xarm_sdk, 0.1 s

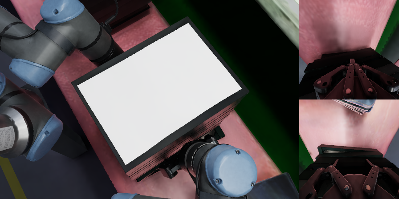R 340 -42 95, -1 26 -97, -100 -1 1, 87. L 336 191 109, 28 -37 -89, 95 2 30, 0. Camera 219 -84 831, 17 28 -95, 85 -53 0
right.set_servo_cartesian([340.3, -42.5, 94.9, 179.5, 15.2, -89.3])
right.set_gripper_position(849)
left.set_servo_cartesian([336.3, 191.2, 108.5, 161.5, 20.7, 84.3])
left.set_gripper_position(0)

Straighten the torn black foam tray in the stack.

right.set_servo_cartesian([334.4, -37.3, 94.2, 180.1, 16.0, -89.8])
right.set_gripper_position(850)
left.set_servo_cartesian([334.1, 192.5, 107.9, 161.5, 21.2, 83.7])
left.set_gripper_position(2)
